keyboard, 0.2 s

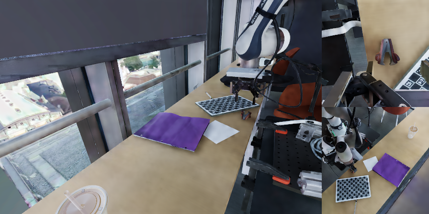R 376 330 697, 2 100 -2, -74 2 67, 70. Camera 414, -4 42 91, 100 9 0

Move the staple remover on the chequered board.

> d3 f4 s1 x1
